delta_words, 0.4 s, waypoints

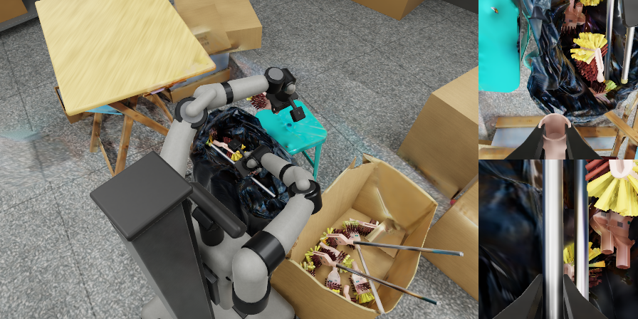R 4 1153 823, -35 86 36, 71 0 70, 14. L 132 905 909, -18 97 18, -82 -5 -57, 13. Camera 1695, 0 80 60, 100 0 0

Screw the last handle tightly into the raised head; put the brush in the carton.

R right 49 up 86 near 44 tipaway 19 ccw 4 tipright 18 close 14 L tipaway 0 close 13
